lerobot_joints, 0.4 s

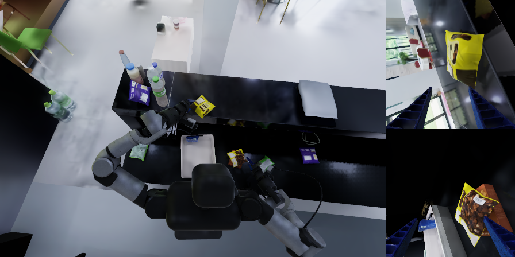R joints 66 -64 -13 -125 -19 -23 15, 237 -354 153, 87 27 -41, -30 -36 -88, 103. L joints -112 82 -74 -109 -82 -39 -21, 500 46 489, 59 -63 -50, -35 36 -87, 61. Camera 54 54 1281, 36 -2 -93, -1 -100 1
{"right_j1.pos": 65.5, "right_j2.pos": -64.2, "right_j3.pos": -12.9, "right_j4.pos": -125.4, "right_j5.pos": -19.1, "right_j6.pos": -23.2, "right_j7.pos": 14.6, "right_grip.pos": 100, "left_j1.pos": -111.8, "left_j2.pos": 81.8, "left_j3.pos": -73.7, "left_j4.pos": -108.6, "left_j5.pos": -82.3, "left_j6.pos": -38.8, "left_j7.pos": -20.8, "left_grip.pos": 59}

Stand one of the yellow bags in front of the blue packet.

{"right_j1.pos": 62.8, "right_j2.pos": -67.0, "right_j3.pos": -4.3, "right_j4.pos": -125.5, "right_j5.pos": -24.8, "right_j6.pos": -20.0, "right_j7.pos": 19.6, "right_grip.pos": 100, "left_j1.pos": -111.8, "left_j2.pos": 81.8, "left_j3.pos": -73.7, "left_j4.pos": -108.6, "left_j5.pos": -82.3, "left_j6.pos": -38.8, "left_j7.pos": -20.8, "left_grip.pos": 59}
